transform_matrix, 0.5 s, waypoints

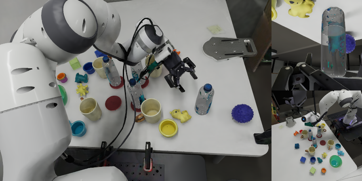R 484 -282 157, -52 -58 -63, 76 -65 -3, 88. Camera 16 -196 856, 53 18 -83, 8 -98 -17
matrix: 0.389 0.758 -0.524 0.484 0.494 -0.652 -0.576 -0.282 -0.777 -0.034 -0.628 0.157; gripper: 0.088

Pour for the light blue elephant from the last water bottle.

matrix: 0.357 0.757 -0.547 0.483 0.412 -0.653 -0.635 -0.293 -0.838 0.001 -0.545 0.163
